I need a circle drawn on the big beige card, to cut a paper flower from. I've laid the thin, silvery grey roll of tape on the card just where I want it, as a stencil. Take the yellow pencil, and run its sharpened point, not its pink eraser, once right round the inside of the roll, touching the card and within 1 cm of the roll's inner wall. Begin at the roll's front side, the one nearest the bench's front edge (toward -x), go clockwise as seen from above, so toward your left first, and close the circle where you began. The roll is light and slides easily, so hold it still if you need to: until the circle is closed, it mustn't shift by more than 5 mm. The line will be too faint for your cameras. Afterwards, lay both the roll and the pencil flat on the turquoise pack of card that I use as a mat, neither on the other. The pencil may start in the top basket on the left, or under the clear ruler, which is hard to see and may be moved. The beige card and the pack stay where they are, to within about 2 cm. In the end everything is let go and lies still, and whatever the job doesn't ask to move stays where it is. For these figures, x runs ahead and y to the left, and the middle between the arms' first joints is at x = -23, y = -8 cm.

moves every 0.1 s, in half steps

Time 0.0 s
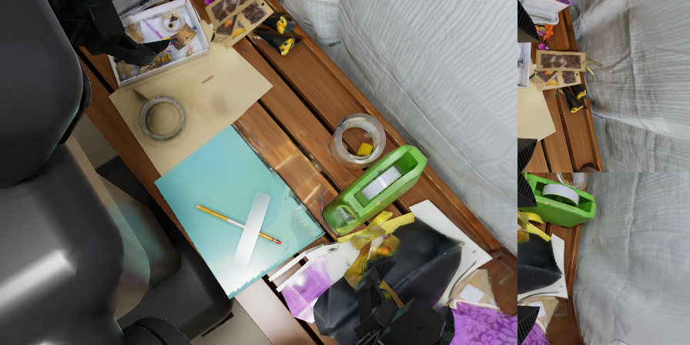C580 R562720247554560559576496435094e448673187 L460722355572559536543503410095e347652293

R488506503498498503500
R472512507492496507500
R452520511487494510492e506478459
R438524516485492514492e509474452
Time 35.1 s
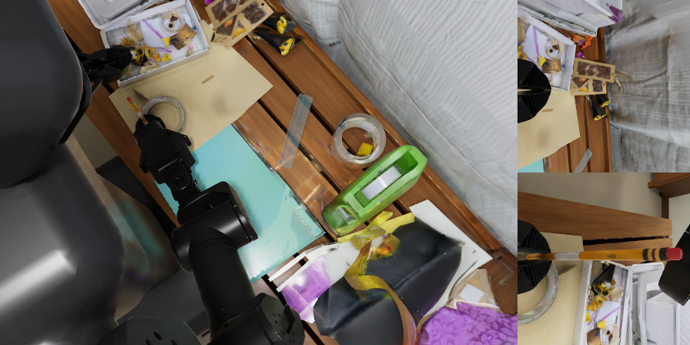C580 R441769324453553570583500556006e493680220 L441739343572550548555500417000e340647309

R510480510
R516464509e514494478
R512450507e518492469
R508444503
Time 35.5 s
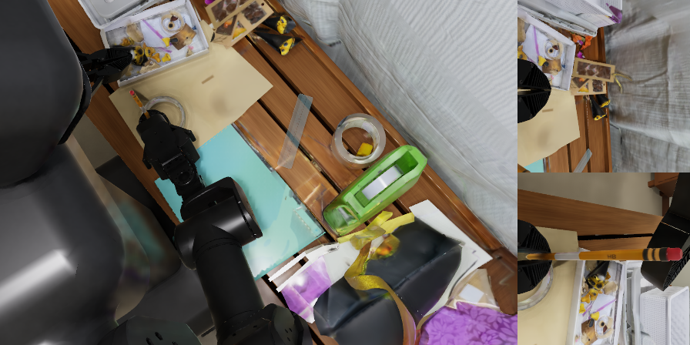C580 R444762324453554570583500556006e496678216 L441739343572550548555500417000e340647309

R517462490497500498494
R534484481490502493494
R547494468483502490494 L500500500499500502514
R550492463480502487494 L500502500499502502505
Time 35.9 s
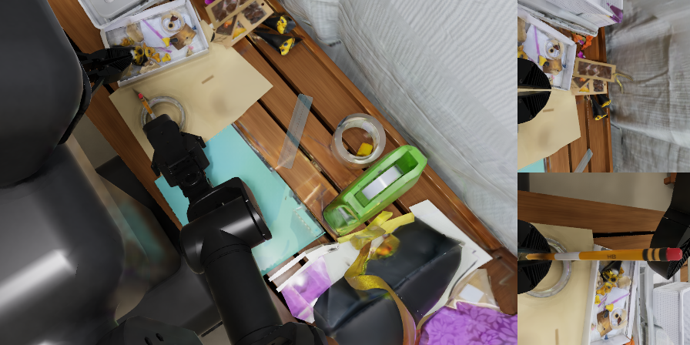C580 R451761317458564564584501555006e502675211 L441739343572550548555500417003e340647310

R547490470482502487494 L500502500
R544490471482502487494 L502516497494506508500
R551492466480502487494e517486480 L509526494491512516505
R548490469484502488494e513488482 L513520500493512512507
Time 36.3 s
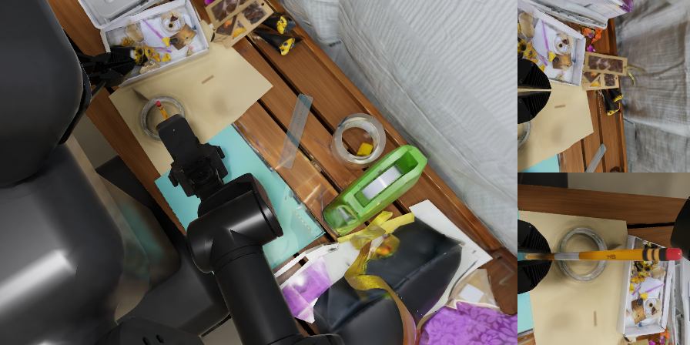C580 R462761309466577553584500554006e508671207 L441743342571557541551500414003e339647314

R546492469484504488494 L514522498492514514510
R549496462480502487494 L512530494491516518508
R547492470481502488494 L516522499494514515505
R548494469481502488494 L514524498492514517508
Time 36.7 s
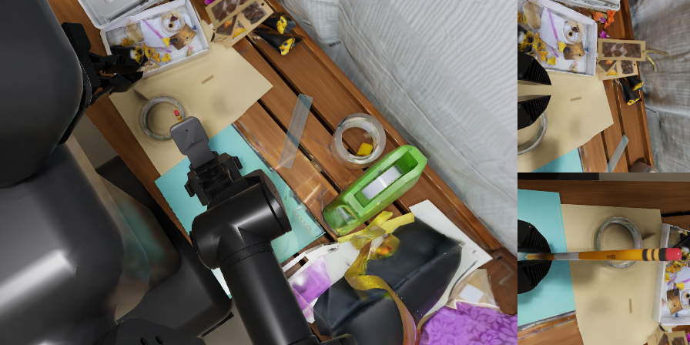C580 R472761301475587541586500552006e511669206 L443750341566569530541500409012e340648320

R550496463480502487494 L515530496491516518507
R548498469481502488494 L517524498494514515505
R544504471483502490494 L517524498494514515508
R549514464480502487494 L516528492493516520506
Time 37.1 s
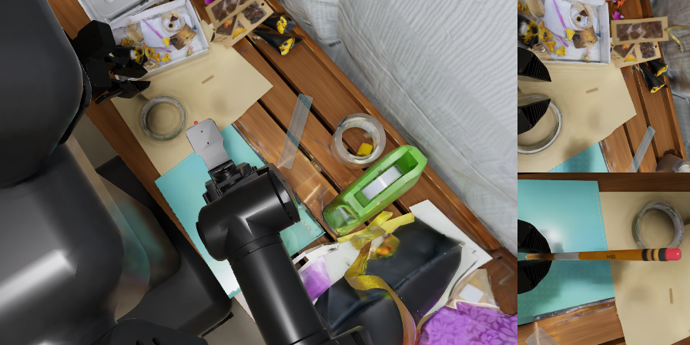C580 R483762292484595528586500550006e514667208 L444757340558579519532500405020e344651327

R545516466481502488494 L515524496495514516505
R541516468483502490494 L516520495495514514508
R538518469482502491494 L510522493495512516507
R531516476485502494494 L514518495498510513505
